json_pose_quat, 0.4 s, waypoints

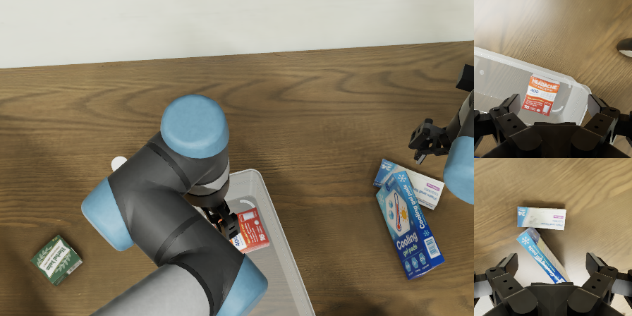R 395 -353 197, 0 0 -100, -42 -91 0, 85. L 369 31 160, 0 0 -100, 85 52 0, 85. Camera 55 8 1038, 41 -3 -91, -8 -100 0
{"right": {"position": [0.395, -0.353, 0.197], "rotation": [0.002, 0.976, -0.218, 0.001], "gripper": 0.085}, "left": {"position": [0.369, 0.031, 0.160], "rotation": [0.000, -0.490, -0.872, 0.000], "gripper": 0.085}}

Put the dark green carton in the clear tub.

{"left": {"position": [0.381, 0.208, 0.088], "rotation": [0.000, -0.432, -0.902, -0.001]}}
